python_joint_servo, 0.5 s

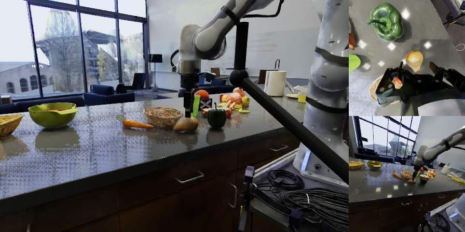R joints 21 -4 9 -142 2 138 -13, 402 232 71, -1 0 -100, -65 76 1, 88. Camera -225 815 279, 76 -61 -24, -63 -78 0
arm.servo_j([0.361, -0.066, 0.160, -2.481, 0.027, 2.408, -0.222])
arm.gripper.move(0.088)

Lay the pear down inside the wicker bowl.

arm.servo_j([0.359, 0.016, 0.155, -2.533, 0.004, 2.553, -0.187])
arm.gripper.move(0.084)
